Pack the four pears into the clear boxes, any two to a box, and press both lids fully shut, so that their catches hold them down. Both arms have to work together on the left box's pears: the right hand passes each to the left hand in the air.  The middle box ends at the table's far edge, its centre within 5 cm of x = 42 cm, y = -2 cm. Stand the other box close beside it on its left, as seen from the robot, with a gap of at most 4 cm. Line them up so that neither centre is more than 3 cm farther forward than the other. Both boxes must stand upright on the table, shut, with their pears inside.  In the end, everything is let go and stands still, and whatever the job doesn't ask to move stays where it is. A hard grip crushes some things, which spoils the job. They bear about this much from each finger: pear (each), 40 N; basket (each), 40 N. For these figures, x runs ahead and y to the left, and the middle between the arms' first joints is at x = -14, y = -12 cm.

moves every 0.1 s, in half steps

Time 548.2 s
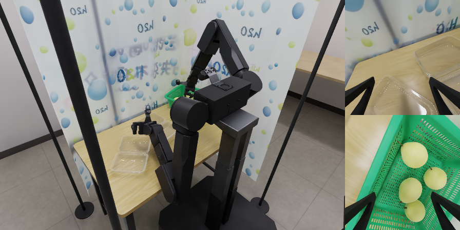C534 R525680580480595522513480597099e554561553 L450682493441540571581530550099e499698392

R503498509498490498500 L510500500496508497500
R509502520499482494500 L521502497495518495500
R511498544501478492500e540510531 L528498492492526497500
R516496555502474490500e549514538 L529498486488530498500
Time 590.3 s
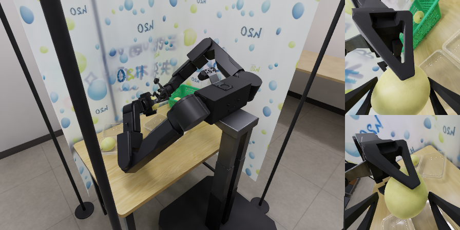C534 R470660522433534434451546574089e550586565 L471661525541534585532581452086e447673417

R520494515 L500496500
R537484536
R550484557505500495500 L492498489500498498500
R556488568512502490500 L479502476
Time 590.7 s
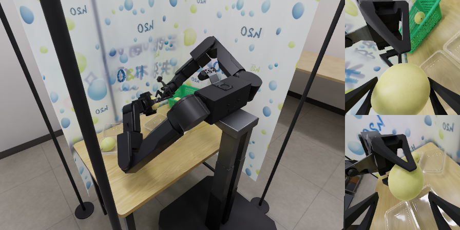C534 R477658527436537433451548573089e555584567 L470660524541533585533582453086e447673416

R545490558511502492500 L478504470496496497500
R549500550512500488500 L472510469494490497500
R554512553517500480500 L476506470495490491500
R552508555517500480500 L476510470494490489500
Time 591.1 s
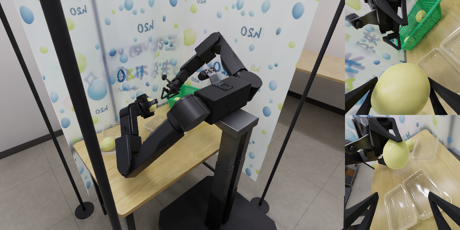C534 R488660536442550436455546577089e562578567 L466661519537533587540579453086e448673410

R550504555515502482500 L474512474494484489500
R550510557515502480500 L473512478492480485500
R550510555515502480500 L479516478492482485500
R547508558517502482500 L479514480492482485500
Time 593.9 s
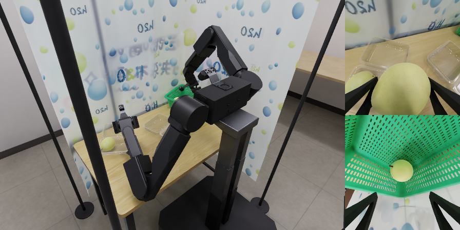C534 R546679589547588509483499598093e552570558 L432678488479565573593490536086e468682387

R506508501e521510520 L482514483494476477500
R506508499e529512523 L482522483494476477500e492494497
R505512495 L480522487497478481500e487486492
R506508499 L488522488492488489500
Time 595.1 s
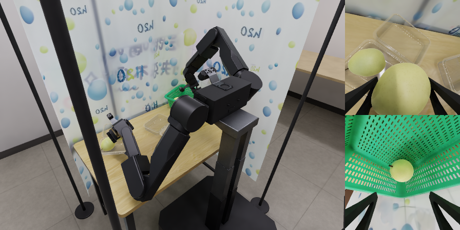C534 R547680590549587510482499598093e558572563 L425687481477575562573471562086e465678385

Re522508514 L495516495497496495500e482476487
R502504498 L497512493494502499500
L495506495
L499506496
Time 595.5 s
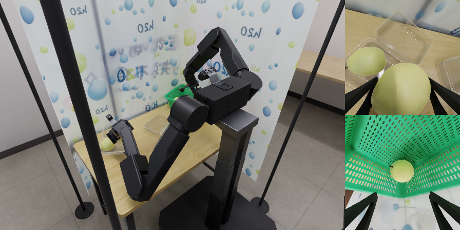C534 R547680589548587509482499598093e560573564 L425688481477576561572471563086e464676384

L497506495
L497506495
L497504495
L498504498
hold
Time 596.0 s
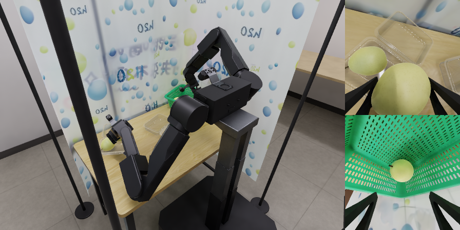C534 R547680589548587509482499598093e560573564 L424688481477576561572471563086e463676383

hold
hold
hold
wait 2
R512522502 L500520498495496503500
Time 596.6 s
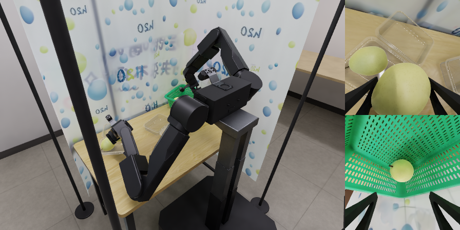C534 R547680590548587510482499598093e560574565 L424689481477576560572472563086e463676383

R524544504 L499540496489490508500
R537564498 L503554494487490506500
R539566498 L512554502491494503500
R537554498 L508546503493494503500
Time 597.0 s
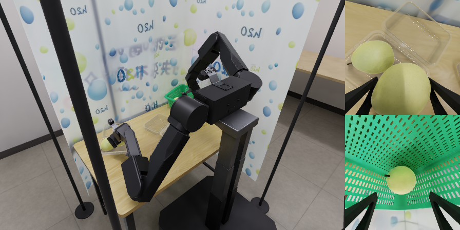C534 R552692590547587510481499598093e561581568 L423697479468579552570482569086e464676383

R538554500 L511542506
R538558504 L507538505500496500500
R528538500 L508528503
R524526504 L509520506
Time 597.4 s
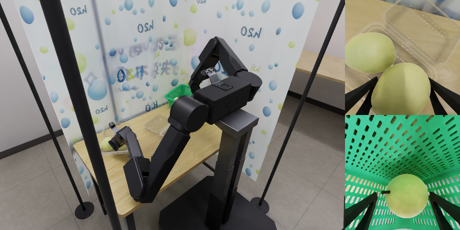C534 R558702589548587509481501598093e561588571 L423702479467580550569484571086e466678384

R515524510 L507514505
R517524509e486518500 L507512505
R517520507e484514497 L507508505
R507504509503500496494 L507506507502500498514
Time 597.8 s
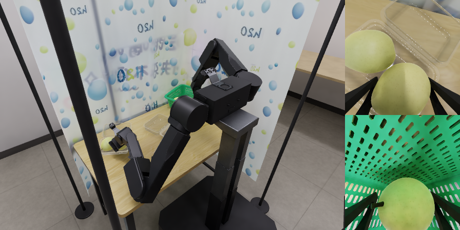C534 R562706590548587508482500598092e561591572 L423703479467580550569484571088e466678384

R493498507502500498494 L507504507502500498508
R491498503500500500489 L507506505
R491498503500500500489 L506504503
R491498503502500500489
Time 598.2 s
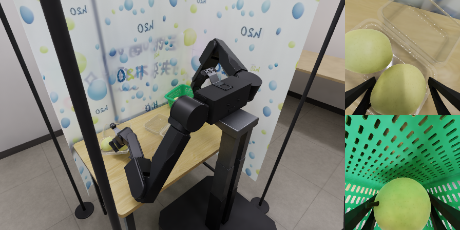C534 R562706591548587509482500598078e561591572 L424704480468579551569483571095e467679384

R492498499500500500489
R494498497500498500489
R496498501500498500494
R498498500500500500494
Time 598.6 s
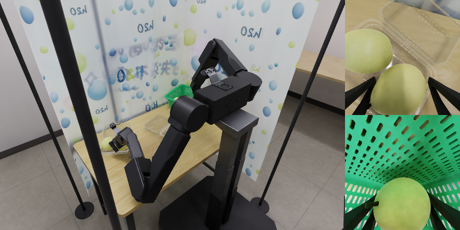C534 R561706591549587509482500598077e560590571 L424704480467579551569482571095e467679384

R486478500502500500494 L505480493
R474458496500500500504 L508458487
R460426496500494502500 L510428489502504502500
R452400496501490508500 L509412491499506504500
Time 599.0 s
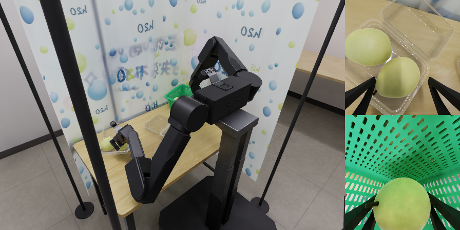C534 R558698589549587508481502598077e559586569 L427698477470581550568481571095e466678383

R457400493500488512500 L503418507501512508500
R468414483498486512500 L498432528502516511500e446454506
R477422480496484510500 L499448532501516508500e444452511
R486448488499488508500 L497466518497512508500
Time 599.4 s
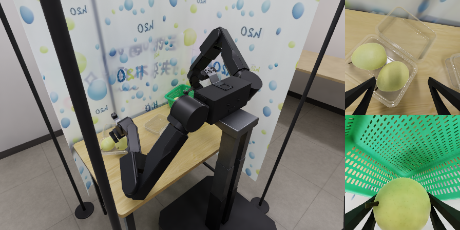C534 R552684586543590509472504596077e563572565 L428687481471580553574484565095e459672384

R482450487498484512500 L503478535499518506500
R480444473494476513500 L507486556497530508500
R478440472496482514500 L500486551497524508500e453466531
R473456467495480517500 L496490552495522505500e452464535
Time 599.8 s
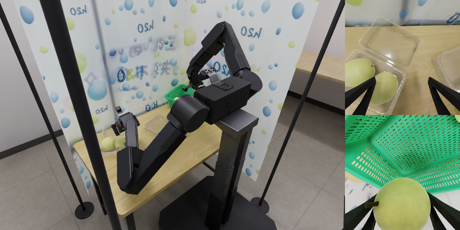C534 R548675581536593512458504591077e566564561 L431685491477579557585488551095e453669390

R471476453491474519500 L499494557491532509500
R481482456492480513500 L493490545497522508500
R474484457494480515500 L493496545495518505494
R465488452493474519500 L505506559493530505494
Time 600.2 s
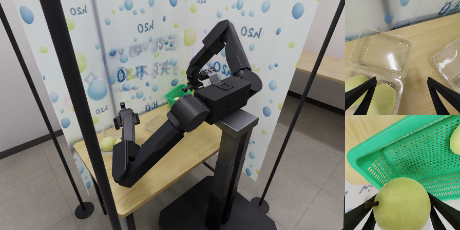C534 R543675571525596511443505582077e568562560 L432685501484581557594495533090e447666397

R474486457494480515500 L499496557499522504500e466476545
R474486457494480513500 L496502548498516502489e471476540
R465488452493472519500 L501520545493524505494
R470488459494478515500 L492512537495514503489
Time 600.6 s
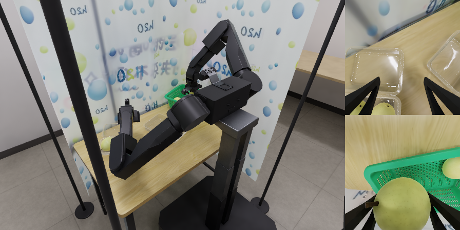C534 R537674562515599509430504571077e569561560 L433686511490581558598499518079e442663405

R475490455494480513500 L494510527498508502489
R466492448493474517500 L500512524500510502489
R473492451492478513500 L495508517498506502489
R475496452492478513500 L494500511498502500489e488484510
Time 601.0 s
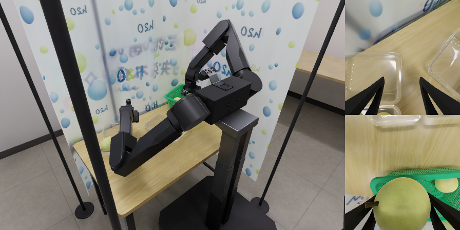C534 R531673554504600506420500560077e570561560 L434689514494582557599499512060e441664409

R466498446491472517500 L493492507500500502489e487482504
R474498449492478513500 L492492501500500502489
R476500450492478511500 L490494498500498502490
R467500442492470515500 L488494496500498502495
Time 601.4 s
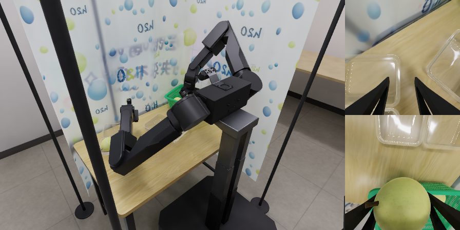C534 R525673544494600500412495547077e569562560 L435689516494581558599499512045e441663410

R472498449492476511500 L490494496
R476502448492476511500 L491496494
R466506444491472517500 L494498497
R476506450492478511500
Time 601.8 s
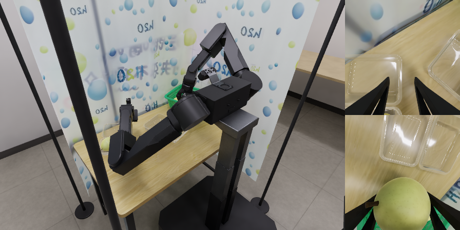C534 R519674535486599493406489532077e565565561 L434688515493582557599500512045e440662410

R478512448492476511500
R466516444491470517500
R477514452490480511500 Le494490497
R479516452492478511500e483538516 Le494488497
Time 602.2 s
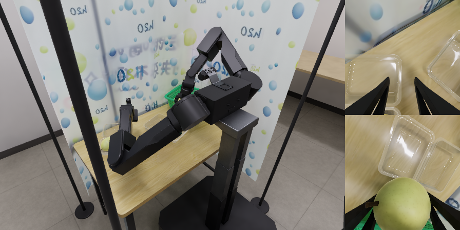C534 R514678526480597486403482517077e560571563 L434688515493581558599500512045e440661410

R468518448491472517500e481546517
R476516450488480510500
R475516455492480511500
R463518452493472519500
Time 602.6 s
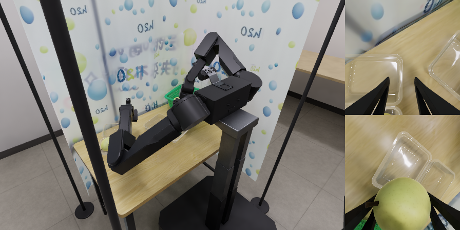C534 R509682516475594476403474501077e555578564 L433688515493582557599500512045e439661410

R470514459492480513500
R476518458492482511500
R464514462493480517500
R466516458492480513500
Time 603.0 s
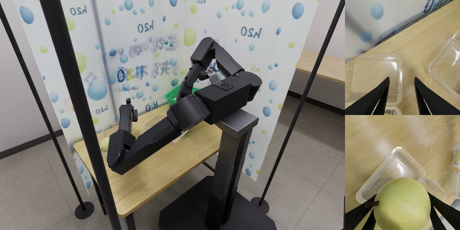C534 R505686507472590467407466488077e549585564 L433688515493582557599500512045e439661410

R475514466494482509500
R474506476496488512500
R477504482496490510500
R482504483495492507500
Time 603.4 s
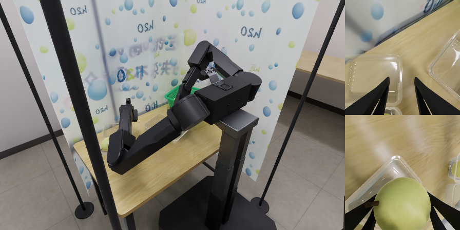C534 R502689502471588461410462481077e545589563 L433688515493582557599500512045e439661410

R482502487497492508500
R483500489499494506500e485500490
R483500489499496506500e484496487
R487502490499494506500
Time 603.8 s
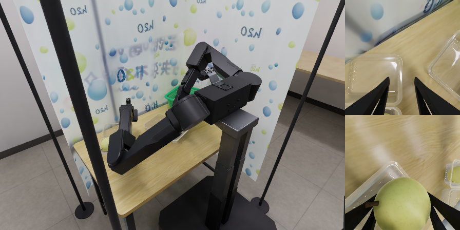C534 R500689499471586457412458478077e542590562 L433688515493582557599500512045e439661410

R486504496501494506500
R486502500501496506500
R492502499
R496500499
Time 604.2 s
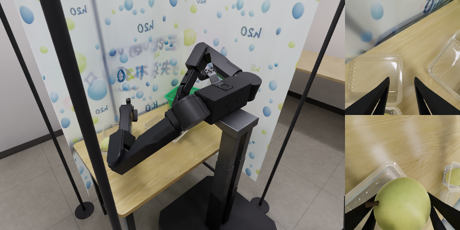C534 R498690498470585457413457476077e541591561 L433688515493582557599500512045e439661410

R496498501
R496498501
R496498501
hold
hold
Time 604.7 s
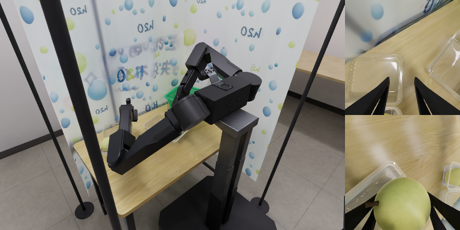C534 R498690498469585457414456475077e541592561 L433688515493582557599500512045e439661410

R497520504 L499520508
R495542507 L496540514
R497558508 L495566519
R497560506 L498576524
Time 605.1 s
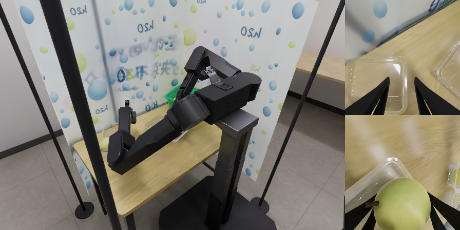C534 R498698500469585457414456475077e540598562 L430694517491581558599502513045e439661411

R495548503 L512572524497502495500
R498538502e480520487 L514564516
R498522500e482506487 L511548508
R500512500 L511540506
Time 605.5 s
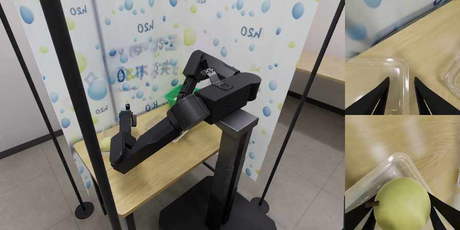C534 R498705500470585457413457475077e536602560 L430701520491581558599501513045e440664414

R498504502500500500514 L515528506498502498494
R498502502500500500508 L517522505498502498494
L517518505498502498489
L517518505498502498489
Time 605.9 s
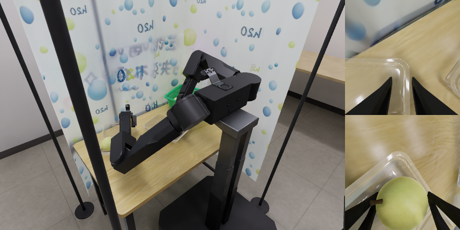C534 R497705500469585457413456475086e536602560 L429702520491581558599501513032e441664414

L517518505498502498489
L517518505498502498489
L514514502498502498489
L504508501500500498489
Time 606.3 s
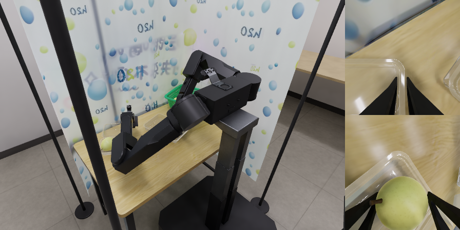C534 R497705500469585457413456475085e536602560 L431704521493581558599500512014e441665415

L500502500500500500491
L502502500500500500493
L502500500500500500495
L500500500500500500495
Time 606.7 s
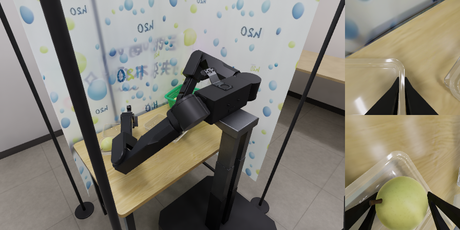C534 R497705500469585457413456475085e536602560 L431704521493581558599500512009e441665415

L502500500500500500495
R503482505 L486500498500502500504
R509464509 L472500498500506500500
R510438516 L450500494500506500500
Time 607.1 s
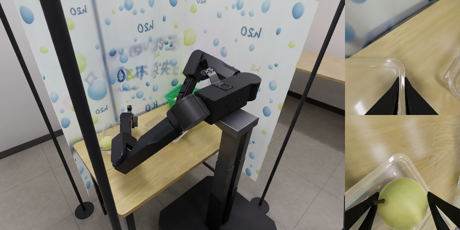C534 R498703500471585457413457474085e537600560 L431704522496581559600500506009e441665415

R507414521 L435504488498502500500
R504428525 L442504483
R508432515 L451504480494496501500
R515426506 L459502479
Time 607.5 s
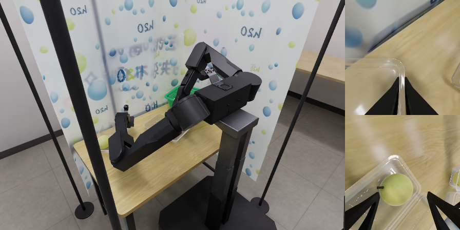C534 R500691502471585457413457474085e542589561 L426704523499580560600499503009e440663416

R511418508 L459504479
R511416510499502504506 L465504480496496501500
R518418503498502500506 L469504481496496501500
R518418503 L473504479496496501500
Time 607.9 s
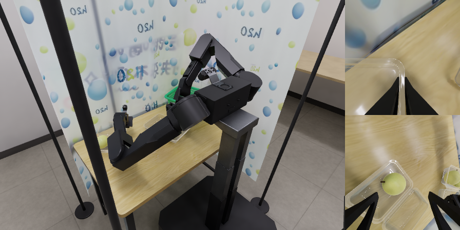C534 R502677502471585456413458475090e549577560 L425704522499580560600499502009e439662417

R514416502501502504505 L475502480496496501500
R518416501e564446504 L475502482496496501500
R520418499e566452504 L475502482494494501500
R516418499 L478504484496494501540
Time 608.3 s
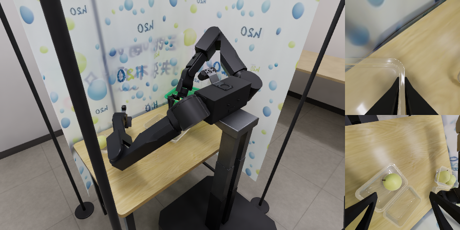C534 R505663501471585456413458475093e558568559 L423705521498581559600500503015e439661416

R516424501 L487502490498498502540
R512434502 L498496498500500500540
R512448502 L509492507502502500526
R512456502e542480501 L511492510504502501513
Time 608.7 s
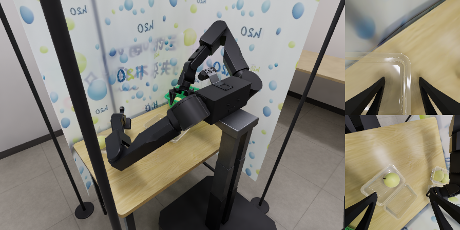C534 R507654500471585457413458474093e564560557 L420706519497582557600500505063e438660415

R508468501e533492507 L509494509
R504480503 L507494507500502510500
R506488503 L503494505501502520500
R506490503 L510494504502502529500
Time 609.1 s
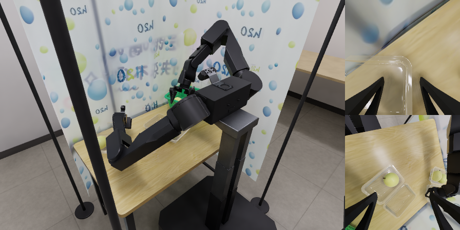C534 R507652500471585457413457474093e566560557 L419704520487581558599511506065e438661415

R506490503 L512498502499502532500
R506490503 L516500501499504534500
R504492503 L512498500500504536500e511518494
R502494500e509506509 L514498500501504533500e513520496
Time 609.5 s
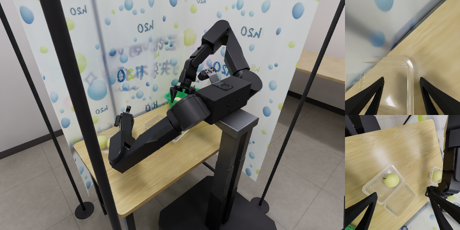C534 R508651501470585457413457475093e568560558 L419703519466575556592538506065e440662414

R500496500e508510511 L516500503501502531500
L515494508501502535500
R502504498 L522498512501504533500
R504506501 L526504512499506530500
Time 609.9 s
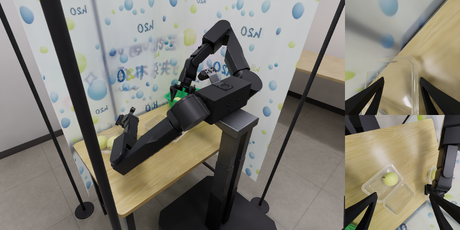C534 R508649501469585457414456475093e569560558 L417701519446563556579561506065e441664414

R502504500 L523504510499504532500
R502504500 L519502509501502533500
L521504509501504531500
L519506509499504530500
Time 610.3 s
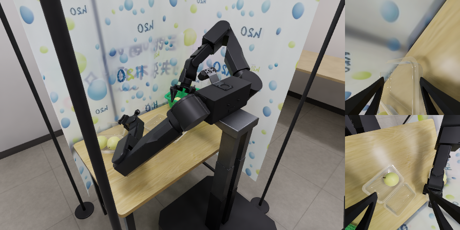C534 R508650501469585457413456475093e569561559 L418699519431546556559580506065e442667415

Re502512511 L515504506499502532500
Re502512511 L509504507499502532500
L507508505497500532500
L502510502497498532500
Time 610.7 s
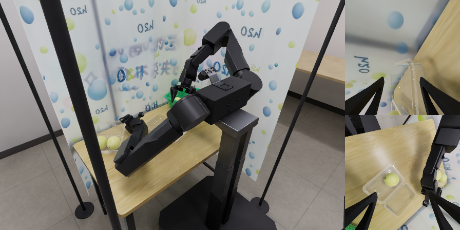C534 R508650501470585457413456475093e569562560 L418696520422526557536593506065e443669417

L501512504497500530500
L502514502499500522500
L502516500498500512500
L502512500497500506500
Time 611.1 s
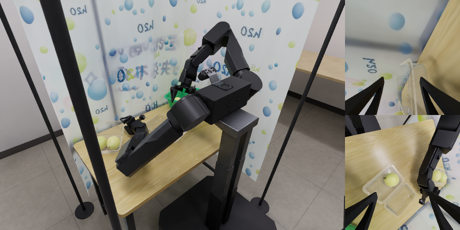C534 R508650501470585457413456475093e569562560 L418696520419515557522597506065e444670419

L502510502
L504508503
L504508503
L504508503
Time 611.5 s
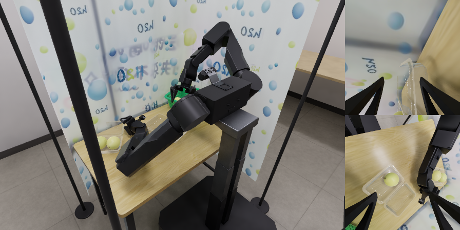C534 R508650500470585457414456475093e569562560 L418697520419515556522597505065e444670419

L504506503
L504504501
L504502501
L504502503
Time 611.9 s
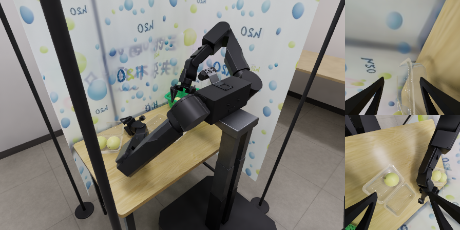C534 R508650500470585457414456475093e569562560 L418698520419515556522597505065e445671419

hold
hold
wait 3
R497502504e498500500
R494510513496506497500e496500499
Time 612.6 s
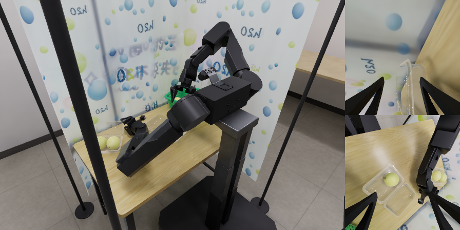C534 R508650500470585456413456476093e569562560 L418698521419515556522597505065e445671419

R485524532495514493500e490500496
R477536555494522489500e487498494
R472544575492530489500e483498491
R470552597493534491500e479498491
